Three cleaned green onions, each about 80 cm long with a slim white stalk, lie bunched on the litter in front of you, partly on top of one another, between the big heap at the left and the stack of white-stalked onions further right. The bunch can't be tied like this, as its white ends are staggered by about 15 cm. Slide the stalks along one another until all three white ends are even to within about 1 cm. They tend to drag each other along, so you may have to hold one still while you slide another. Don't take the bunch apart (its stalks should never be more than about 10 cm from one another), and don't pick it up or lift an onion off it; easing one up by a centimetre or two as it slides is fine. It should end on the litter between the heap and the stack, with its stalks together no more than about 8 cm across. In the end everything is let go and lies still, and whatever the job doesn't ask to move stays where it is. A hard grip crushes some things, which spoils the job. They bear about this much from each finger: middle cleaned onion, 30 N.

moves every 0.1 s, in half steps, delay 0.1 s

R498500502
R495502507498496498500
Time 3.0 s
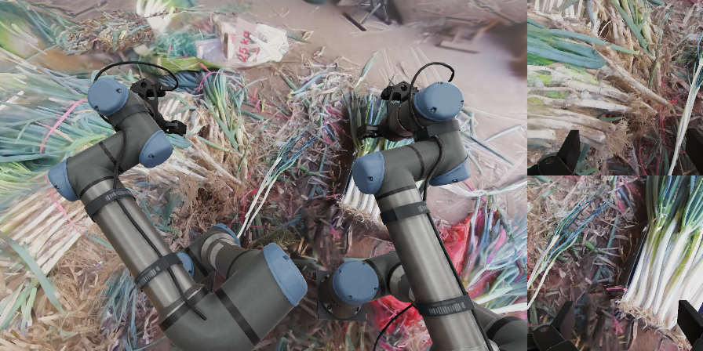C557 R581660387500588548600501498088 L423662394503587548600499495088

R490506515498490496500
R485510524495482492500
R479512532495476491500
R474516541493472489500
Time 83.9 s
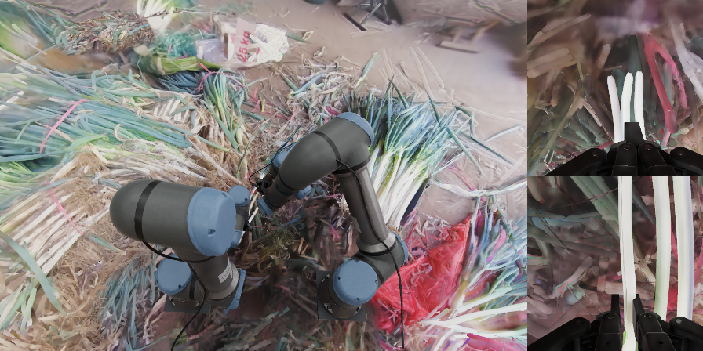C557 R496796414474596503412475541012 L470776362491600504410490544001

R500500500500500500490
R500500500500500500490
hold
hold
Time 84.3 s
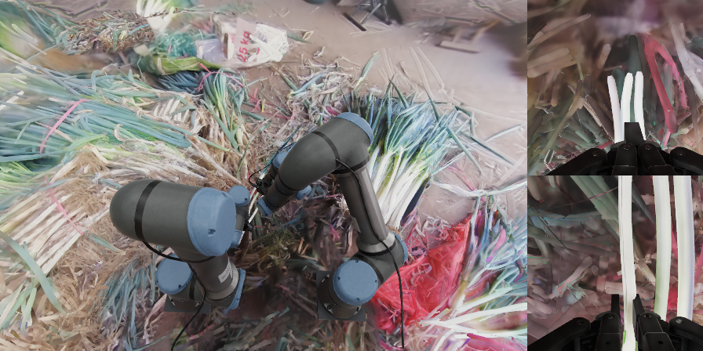C557 R496796414475597504412475541012 L470776362491600504410490544001

hold
hold
R502496500500500500514 L502496500500500500540
R502490500500500500508 L504494500500500500540
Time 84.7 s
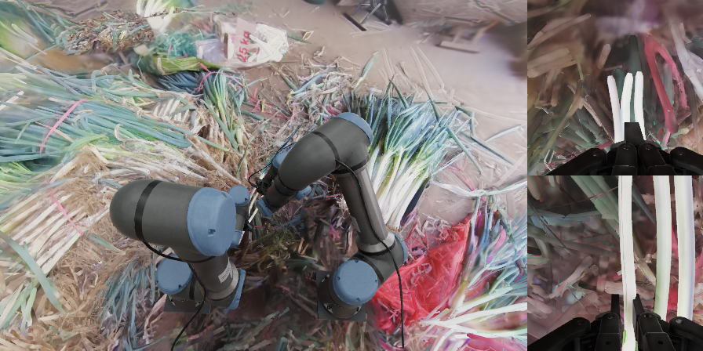C557 R496796414475597504412475541012 L470776362491600504411490544002

R508474499500500500508 L510484497500500500540
R510462499 L513478494500500500529
R512458499 L513478494500500500516
R510464499 L510482497
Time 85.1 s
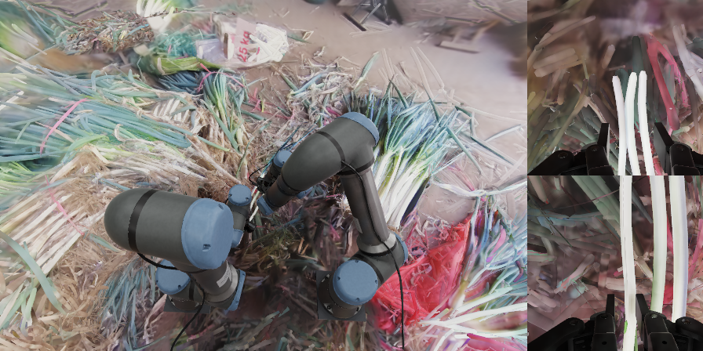C557 R497792413475597504412475541020 L472773361491600504411490544042

R510468499 L508486497
R508468499 L508484497
R508470499 L508486497
R506478499 L506490499
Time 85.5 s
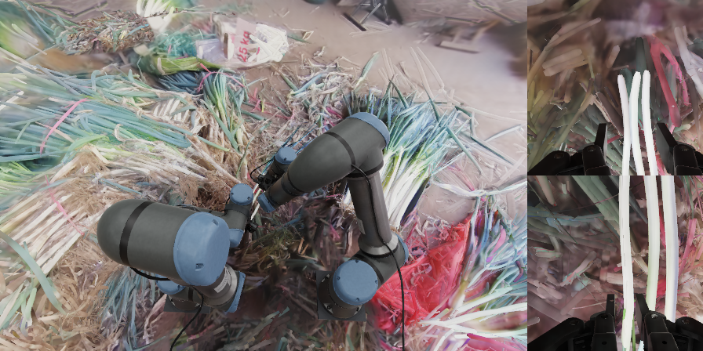C557 R499786413475597504412475541020 L473771360491600504411490544044

R506480499 L504492500
R506480499 L504492500
R506478499 L506490499
R506482499 L506492499
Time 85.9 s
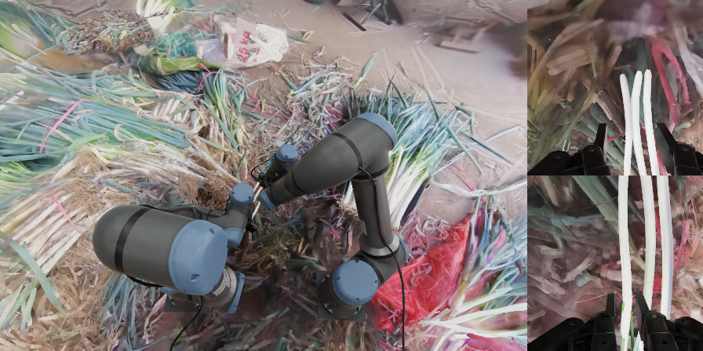C557 R500782413475597504412475541020 L474769360491600504411490544044

R506484499 L504492500
R506484499 L504492500
R504486500 L504492500
R504486500 L504494500
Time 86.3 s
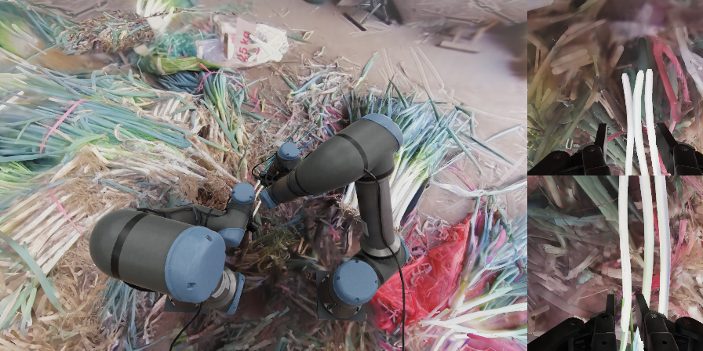C557 R500779413475597504412475541020 L475768359491600504411490544044

R504488500 L502494500
R504488500 L502496500
R502494500
R502494500 L502498500
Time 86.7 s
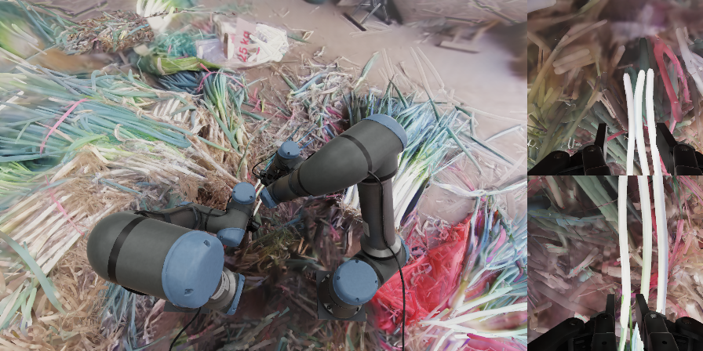C557 R501777413475597504412475541020 L475767359491600504411490544044

R502494500 L502496500
R504492500 L502496500
R504494500
R502494500 L502498502
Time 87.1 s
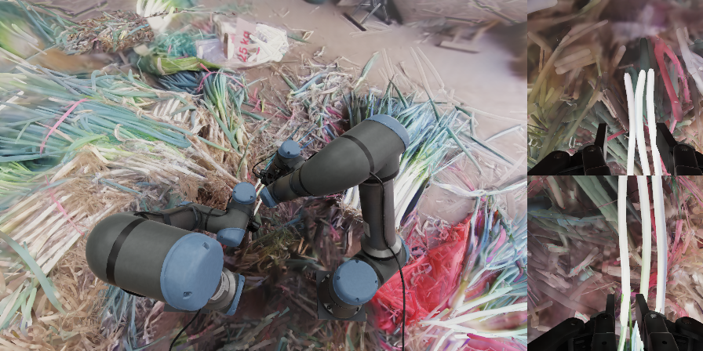C557 R501776413475597504412475541020 L475767359491600504411490544044

R502494500 L502496502
R502492500
R502492502
R502494500 L500498498
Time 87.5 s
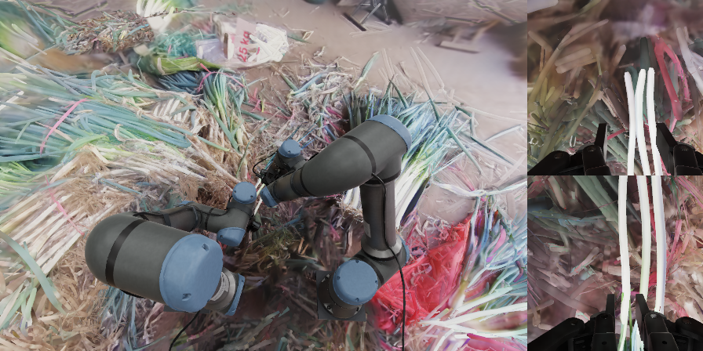C557 R501775413475597504412475541020 L476766359491600504411490544044

R502494500 L502498498
R502494500 L502498498
R502494500 L502498500
R502494500
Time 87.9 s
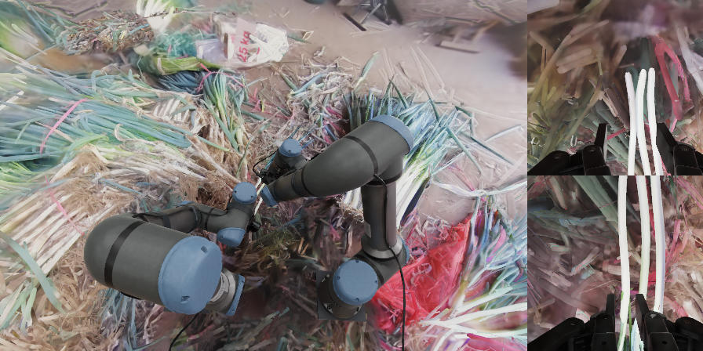C557 R502774412475597504412475541020 L476766359491600504411490544044

R502494500 L500498500
R502496502
hold
hold
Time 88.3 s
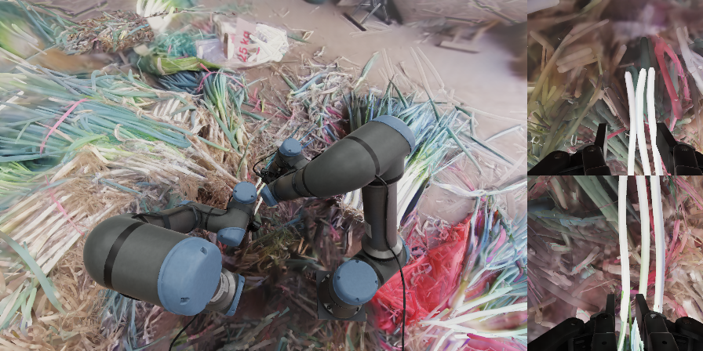C557 R502774412475597504412475541020 L476765359491600504411490544044

hold
hold
hold
hold
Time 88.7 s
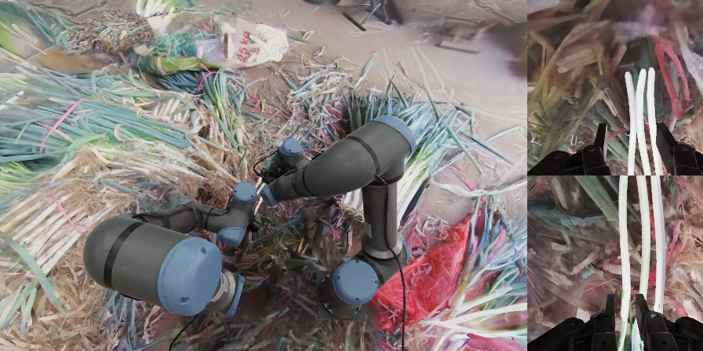C557 R502774412475597504412475541020 L476765359491600504411490544044

hold
hold
hold
hold
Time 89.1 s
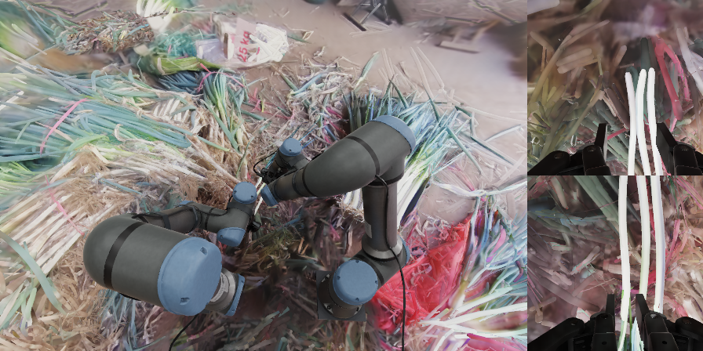C557 R502773413475597504412475541020 L476766359491600504411490544044

hold
hold
hold
hold
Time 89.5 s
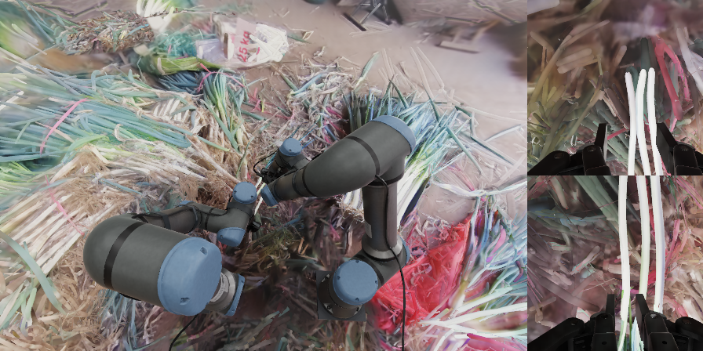C557 R502773413475597504412475541020 L476765359491600504411490544044

done
